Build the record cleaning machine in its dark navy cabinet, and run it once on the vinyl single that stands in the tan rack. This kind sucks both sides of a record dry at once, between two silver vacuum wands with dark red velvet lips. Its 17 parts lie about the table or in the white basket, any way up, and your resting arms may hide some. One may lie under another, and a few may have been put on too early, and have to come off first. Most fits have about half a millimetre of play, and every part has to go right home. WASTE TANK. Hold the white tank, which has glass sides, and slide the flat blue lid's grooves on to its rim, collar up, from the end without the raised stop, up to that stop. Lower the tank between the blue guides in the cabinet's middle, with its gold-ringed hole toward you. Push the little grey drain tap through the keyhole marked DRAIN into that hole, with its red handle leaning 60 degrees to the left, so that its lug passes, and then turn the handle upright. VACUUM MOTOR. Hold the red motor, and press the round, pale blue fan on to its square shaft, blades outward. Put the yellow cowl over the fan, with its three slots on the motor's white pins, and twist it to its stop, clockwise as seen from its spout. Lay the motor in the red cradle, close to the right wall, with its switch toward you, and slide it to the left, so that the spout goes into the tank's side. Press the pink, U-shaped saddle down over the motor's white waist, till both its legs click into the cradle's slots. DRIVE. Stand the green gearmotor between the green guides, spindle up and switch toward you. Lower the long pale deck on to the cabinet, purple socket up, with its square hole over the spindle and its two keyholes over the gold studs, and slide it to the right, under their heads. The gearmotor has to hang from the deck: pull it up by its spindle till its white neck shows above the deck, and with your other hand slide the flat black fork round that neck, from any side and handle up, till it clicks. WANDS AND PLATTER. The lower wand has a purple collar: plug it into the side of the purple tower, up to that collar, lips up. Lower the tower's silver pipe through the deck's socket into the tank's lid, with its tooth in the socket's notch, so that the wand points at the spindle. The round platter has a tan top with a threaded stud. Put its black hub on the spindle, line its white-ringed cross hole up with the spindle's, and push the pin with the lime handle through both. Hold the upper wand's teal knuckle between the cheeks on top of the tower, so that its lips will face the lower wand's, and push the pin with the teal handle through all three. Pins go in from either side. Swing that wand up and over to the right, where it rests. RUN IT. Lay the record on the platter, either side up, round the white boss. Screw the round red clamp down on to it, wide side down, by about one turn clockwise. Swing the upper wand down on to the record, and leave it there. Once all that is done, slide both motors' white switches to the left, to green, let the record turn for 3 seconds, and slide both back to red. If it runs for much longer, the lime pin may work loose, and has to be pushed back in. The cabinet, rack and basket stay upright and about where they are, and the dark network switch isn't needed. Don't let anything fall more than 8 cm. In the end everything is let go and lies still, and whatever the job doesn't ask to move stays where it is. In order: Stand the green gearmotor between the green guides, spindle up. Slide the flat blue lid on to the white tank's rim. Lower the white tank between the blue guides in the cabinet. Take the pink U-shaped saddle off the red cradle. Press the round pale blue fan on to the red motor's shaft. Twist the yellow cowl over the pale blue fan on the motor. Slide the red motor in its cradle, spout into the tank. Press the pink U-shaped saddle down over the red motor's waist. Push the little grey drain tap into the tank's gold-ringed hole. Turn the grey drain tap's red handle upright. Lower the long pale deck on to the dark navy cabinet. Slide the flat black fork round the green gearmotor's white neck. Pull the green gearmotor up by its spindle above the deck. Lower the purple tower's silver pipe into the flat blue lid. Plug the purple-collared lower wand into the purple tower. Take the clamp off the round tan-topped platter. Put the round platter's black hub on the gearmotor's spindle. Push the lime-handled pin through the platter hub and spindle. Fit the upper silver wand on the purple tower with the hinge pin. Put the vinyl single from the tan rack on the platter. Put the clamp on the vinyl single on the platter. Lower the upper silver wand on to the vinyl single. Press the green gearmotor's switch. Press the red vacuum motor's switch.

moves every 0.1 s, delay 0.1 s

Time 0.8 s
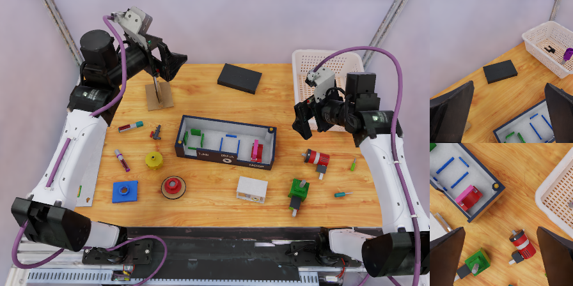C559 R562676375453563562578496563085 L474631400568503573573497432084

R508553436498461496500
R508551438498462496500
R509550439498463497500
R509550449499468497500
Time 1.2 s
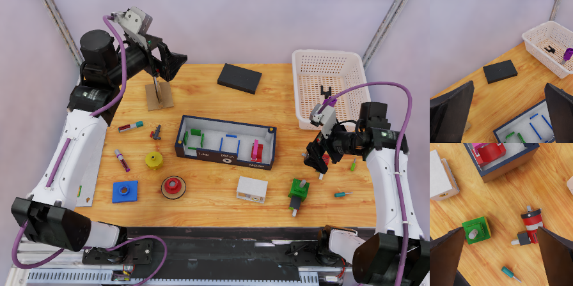C559 R569694358442569543557496582085 L474631400568503573573497432084

R508552458499473498500
R502553472499481501500
R498551483500488502500
R494538490500493504500
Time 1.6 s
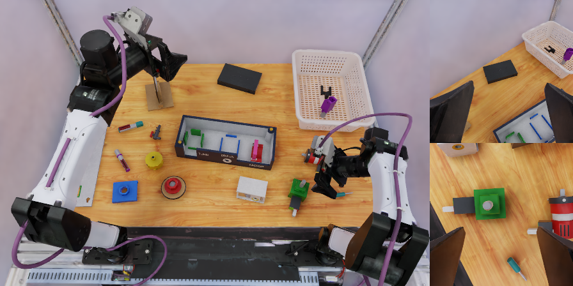C559 R573711346437573527539500592085 L474631400568503573573497432084

R494526495501497504500
R496511500502498503500
R496504501502499503500
R496499501501499504500
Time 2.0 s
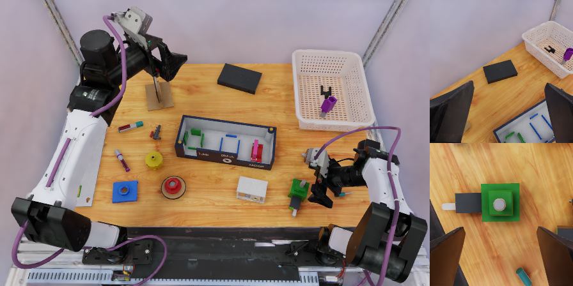C559 R573720343436573523535501594085 L474631400568503573573497432084

R495499500501499504500
R495499498500499504500
R495498498500499504500
R495498498500500504500
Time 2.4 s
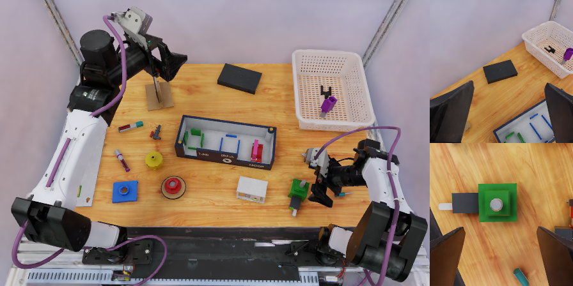C559 R573720344436573524535500594085 L474631400568503573573497432084

R495498498499500504500
R496499497
R497500497
R499500497
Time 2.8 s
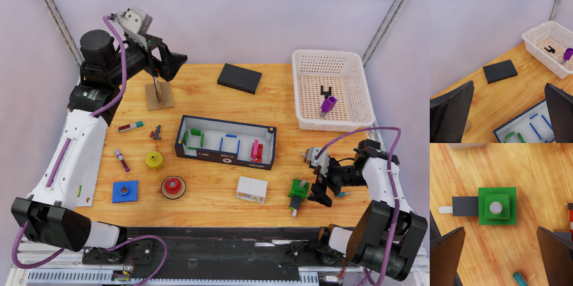C559 R572720344434571525535500594085 L474631400568503573573497432084

R499500498
R500500498
hold
hold
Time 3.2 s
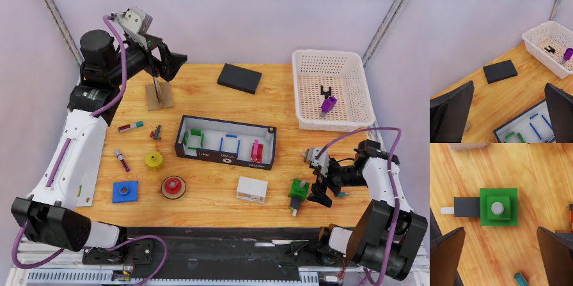C559 R572720344433571524535501594085 L474631400568503573573497432084

hold
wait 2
R498505504501501499500
R497509508503502498500
R492514509503502498500
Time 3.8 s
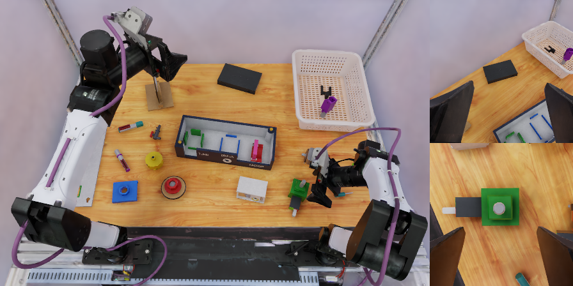C559 R571720343433571524535502594085 L474631400568503573573497432084

R490514512504502498500
R492510514504501497500
R494507514504502497500
R495505514504502497500
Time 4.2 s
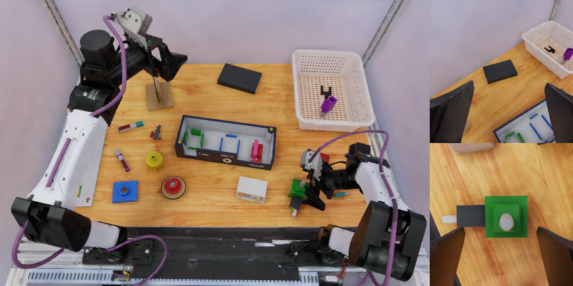C559 R568725343433571523535503594085 L474631400568503573573497432084

R495506511503502498500
R496505510503501498500
R497505508503501497500
R497505506503500498500
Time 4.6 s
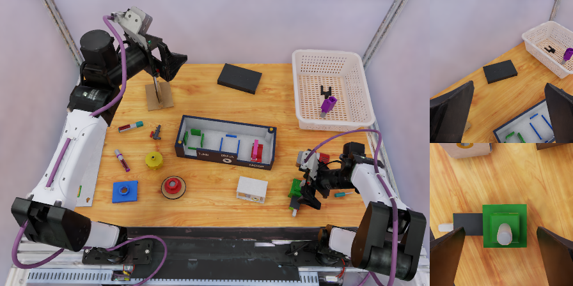C559 R566727344433570523535503594085 L474631400568503573573497432084

R496506504502500498500
R499503506502500497500
R500501507503500497500
R501500507503500497500
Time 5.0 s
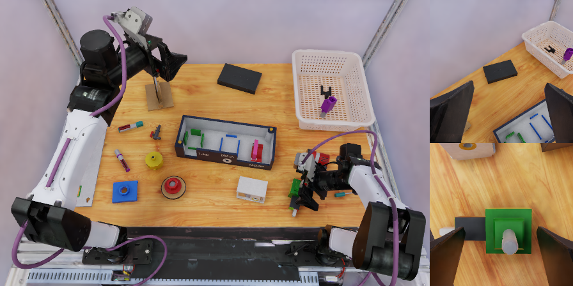C559 R564728344432570522534504594085 L474631400568503573573497432084

R502500507503501497500
R502500507503501497500
R502500507503501497500
R502500506503500497500
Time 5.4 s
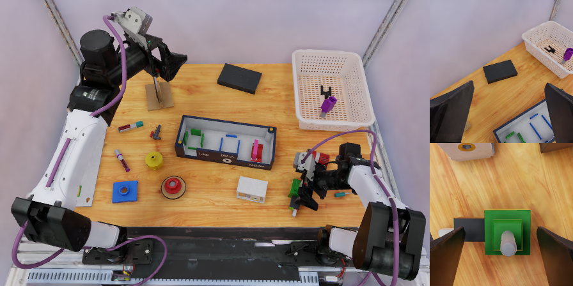C559 R564728344433570522534503594085 L474631400568503573573497432084

R502500504
R502501502
hold
hold
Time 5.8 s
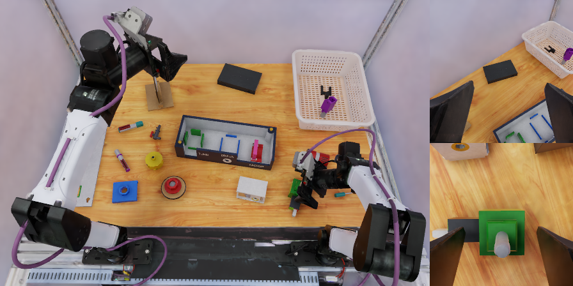C559 R565728346434571524534500594085 L474631400568503573573497432084

hold
hold
R500500499499500501460
R500500499499500501460
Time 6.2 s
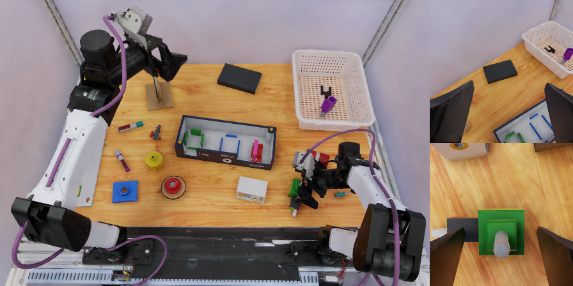C559 R565729346434572524534500594080 L474631400568503573573497432084

R500500499499500501460
R499500499499500501460
R499500499499500501460
R499500499499500501460
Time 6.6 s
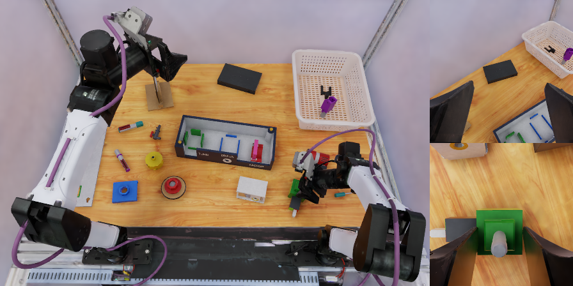C559 R565729346434572524534500594052 L474631400568503573573497432084

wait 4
R499494496497501501490
R499489494496501501490
R494476498495502501490
R491462504496503500490
R482448517500503500490
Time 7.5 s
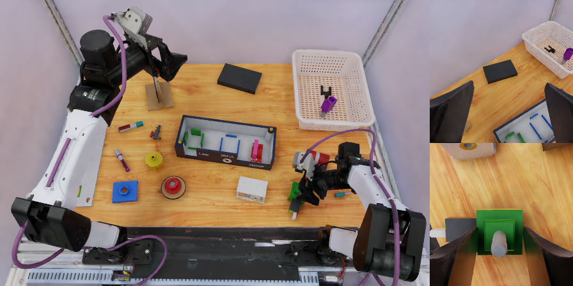C559 R564727344434572520535506594052 L474631400568503573573497432084

R474440525503502499490
R468442525503501500490
R468446524502501500490
R468449525502502500490
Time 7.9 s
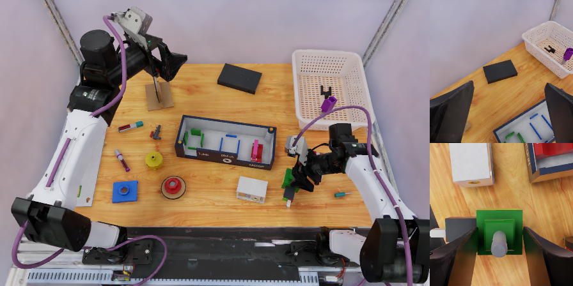C559 R556712349433572520532504595052 L474631400568503573573497432084

R468451528503503500490
R459457534504503501490
R451462540505502502490
R439471546506501502490
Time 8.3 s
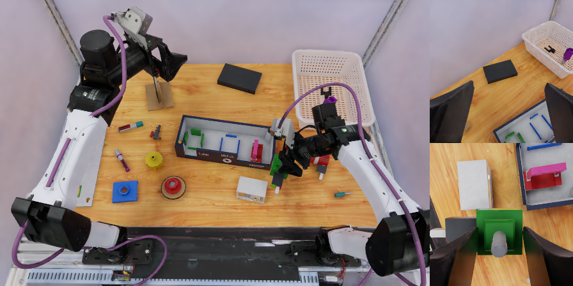C559 R544701355433572517529505596052 L474631400568503573573497432084

R432477553508500503490
R427480555510500504490
R426479556510500505490
R425477557511499505490
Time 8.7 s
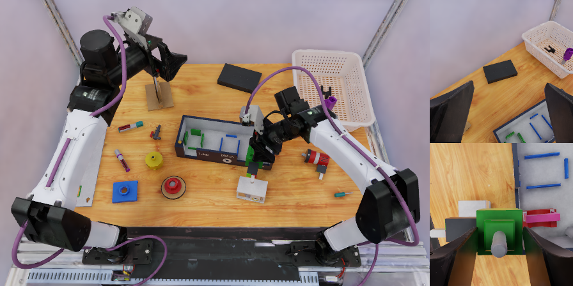C559 R528700363433574510524508597052 L474631400568503573573497432084

R423476557511499506490
R424479555511498506490
R426482552510498507490
R432486548510499507490
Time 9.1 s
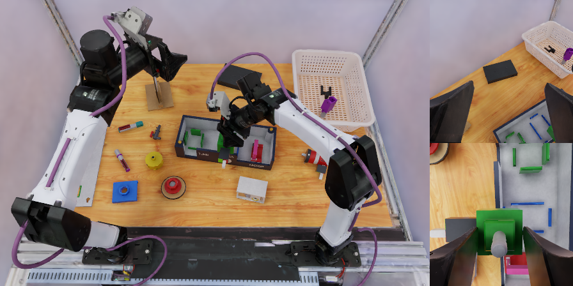C559 R503702377433574507518508598052 L474631400568503573573497432084

R436488544509499506490
R446487537509499506490
R452485533509499506490
R467482523508500506490
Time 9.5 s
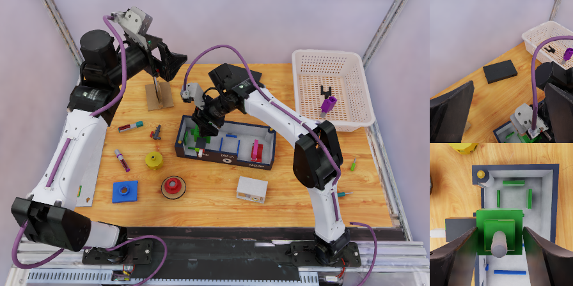C559 R486706388431572506514506599052 L474631400568503573573497432084

R477478517508501505490
R485477512508501505490
R487476512509501506490
R488483511509501506490
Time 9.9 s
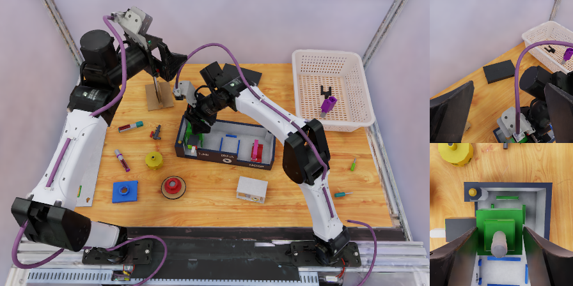C559 R481707391431572505514506599052 L474631400568503573573497432084

R488490511509501506490
R489495510508501505490
R491498508507501504490
R490491509507501505490
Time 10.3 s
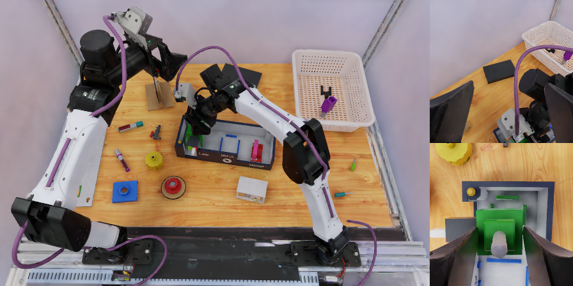C559 R481710391431572505514506599052 L474631400568503573573497432084

R489486510508501506490
R488483511508501506490
R488482511508501506490
R489481510508501506490
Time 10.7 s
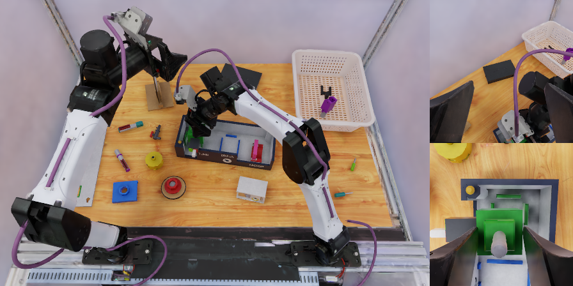C559 R481712391431573505514506599052 L474631400568503573573497432084

R489481510508501506490
R489482510508501505490
R491484507507501504490
R494486505505501503490
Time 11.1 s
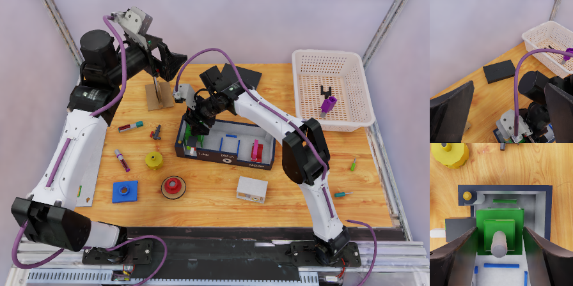C559 R479711392430571507514504599052 L474631400568503573573497432084

R497488504504501502490
R501490503
R502491501
R502492500
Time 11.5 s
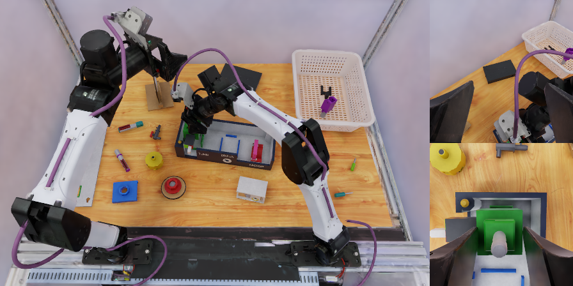C559 R478710393429569510515501599052 L474631400568503573573497432084

R502493500
R502495500
hold
R501503500
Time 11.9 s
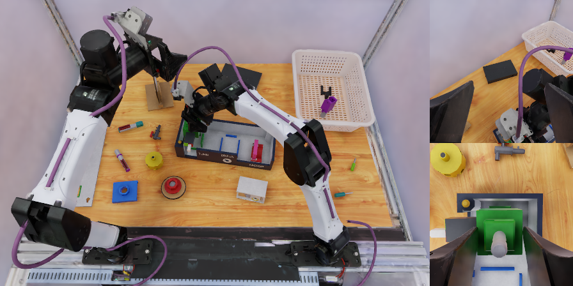C559 R478707393428568511515499599052 L474631400568503573573497432084

R501503500
R501503500
R501503500
R501503500
R501503500
R501503500
R501503499
R501503499
R502504499499500497490
R504506499498502494490
R502504500499501495490
R499501502500501497490
R495503505
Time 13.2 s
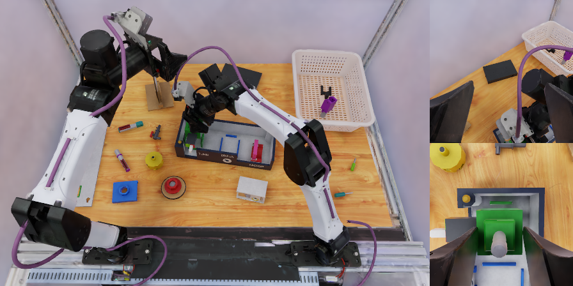C559 R479707393430571511516500599052 L474631400568503573573497432084

R494508505502500500490
R494515505
R494521505
R494524504
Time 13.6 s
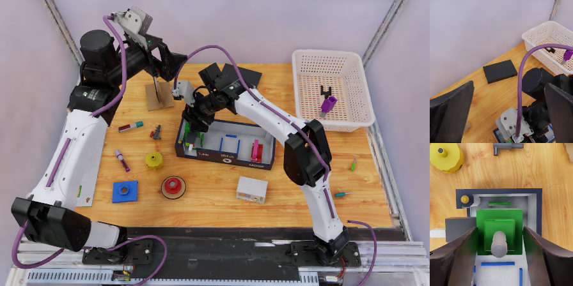C559 R479707393430570512516499599052 L474631400568503573573497432084

R495525502
R495522503
R495521503
R495520502
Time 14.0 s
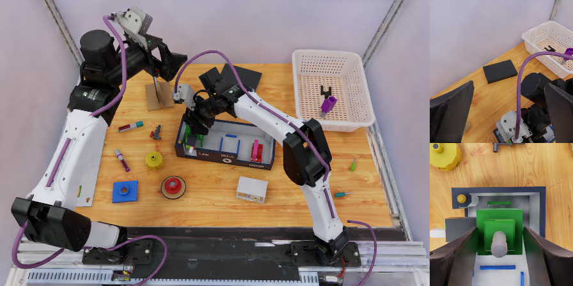C559 R479711393430571512516499599052 L474631400568503573573497432084

R495518502500499499490
R496517501
R495515501
R496517501
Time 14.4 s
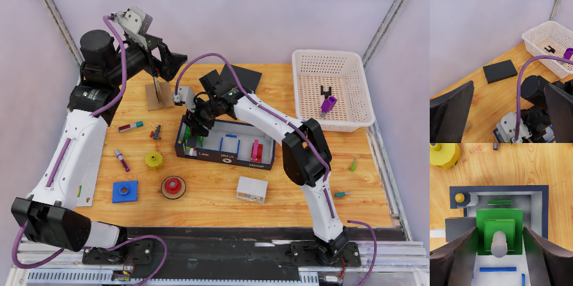C559 R479713393430571512517499599052 L474631400568503573573497432084

R496517501
R496517500
R496515501
R496514501
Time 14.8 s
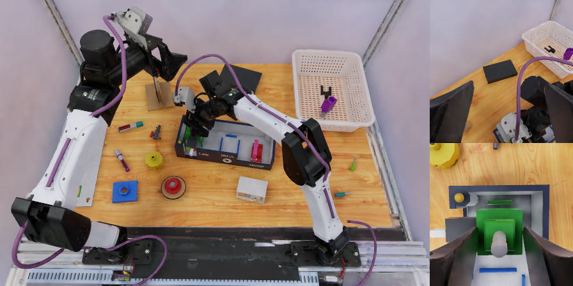C559 R480714393430571512517499599052 L474631400568503573573497432084

R496514501
R496514501
R496514501
R497512500
R498508499
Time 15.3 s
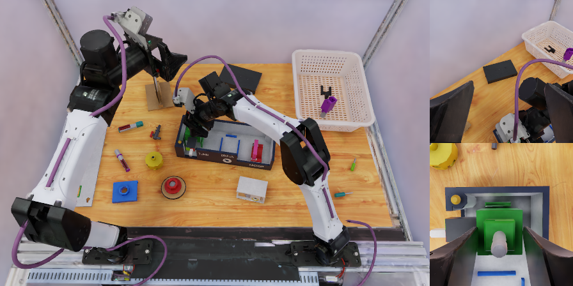C559 R479715394430570512517499599052 L474631400568503573573497432084

R498501499
R500498499
R500498500
R501498500
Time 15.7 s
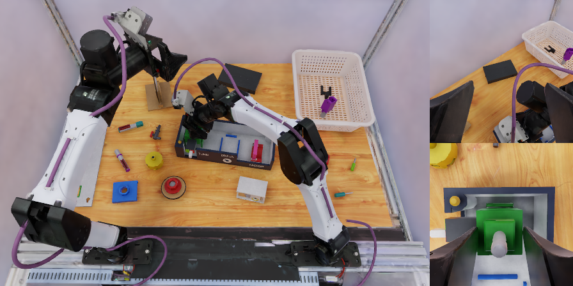C559 R478718393431571511516500599052 L474631400568503573573497432084

R501498500
R501498500
R500497500
R500497500
R500497500
R500497500
R500498500
R500498500
R500498500
R500498500
R500498500
R500498500
R500501501
R499503502
R499504501
R499506501
R499509501
R499510501
R499512501
R499513501
R499513501
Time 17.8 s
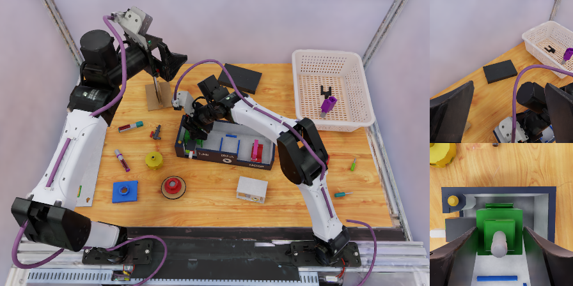C559 R478719394431571512516499599052 L474631400568503573573497432084

R499515501
R498516501
R498515501
R499517501
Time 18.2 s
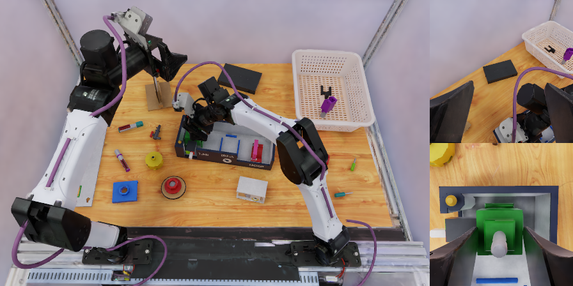C559 R478721393430571512516499599052 L474631400568503573573497432084

R499519500
R499520500
R499517500
R499515500
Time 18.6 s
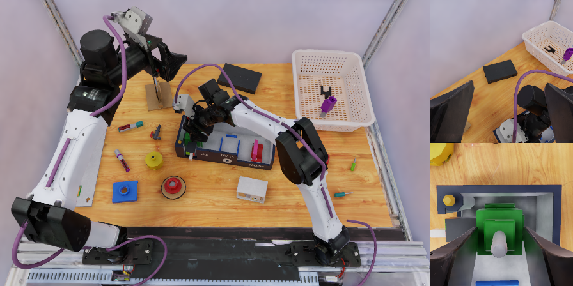C559 R478722393430571512516499599052 L474631400568503573573497432084

R499513500
R500513500
R500513500
R500513500
R500512500
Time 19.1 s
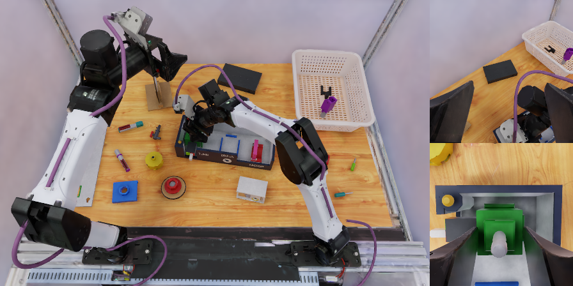C559 R478723393430570512516498599052 L474631400568503573573497432084

R500510500
R500505500
hold
hold
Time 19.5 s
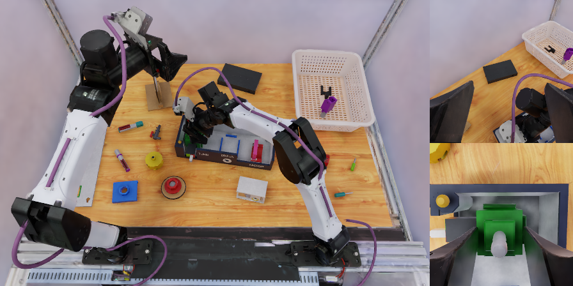C559 R478726393431571512516499599052 L474631400568503573573497432084

hold
R500501500500500500516 L494511497493496498500
R500501500500500500516 L489523493485492497500
R502500499499500499515 L479543482473485494500
R504500498 L471558471465480492500
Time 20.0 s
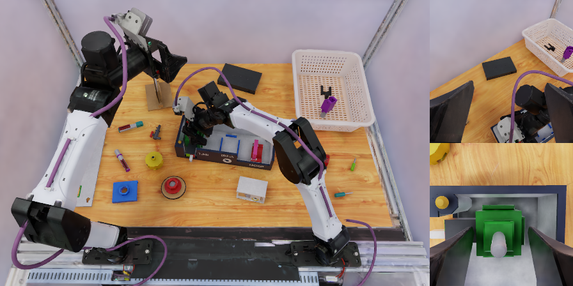C559 R478725394430570512516498599066 L473635399566507575575492434084

R511496495 L464566462460475491500
R517491494497500498500 L460569458459471491500
R525482490497500498516 L458570459460469493500
R530470488497500498516 L458574459460467494500
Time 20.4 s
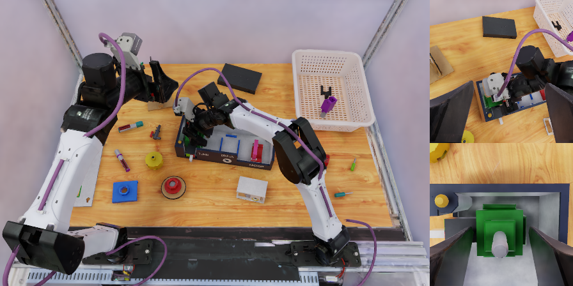C559 R479727393431571512515499599069 L465652388551530580585468458084

R532457483497501499514 L458575459462466496484
R532449479497501499500 L457575458464465498484
R530444474497500499500 L457574457467464500485
R531443471497500498500 L457571457469464502500
